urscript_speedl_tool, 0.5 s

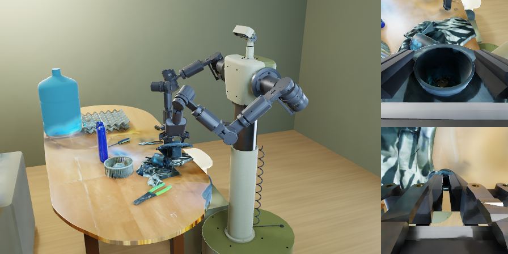R -124 812 1939, 2 99 -10, -44 10 89, 8. L -87 685 1657, -11 77 63, 99 0 17, 73. Camera 871, 0 34 94, 100 0 0

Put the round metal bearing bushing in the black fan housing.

speedl(in_tool([0.034, -0.129, -0.187, 0.58, 0.09, 0.39]), a=5) # right
rq_move(255) # right
speedl(in_tool([0.000, 0.000, 0.000, 0.00, 0.00, 0.00]), a=5) # left
rq_move(150) # left
